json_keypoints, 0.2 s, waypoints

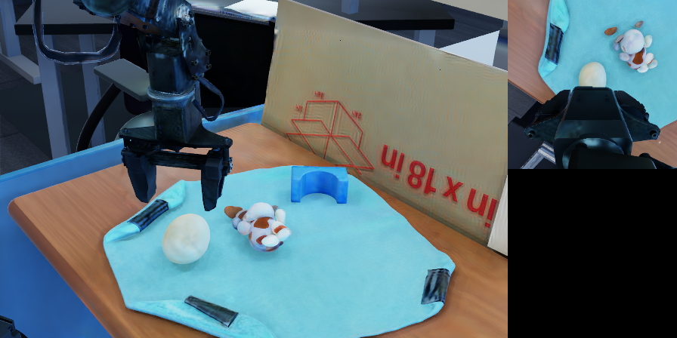R 231 130 79, 5 2 -100, 65 -76 2, 51. Camera -37 -358 398, 51 72 -48, 81 -58 0
{"arm": {"points": [225.4, 127.7, 198.8, 207.8, 156.7, 78.4, 253.9, 103.3, 79.4]}}

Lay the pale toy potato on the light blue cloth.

{"done": true}
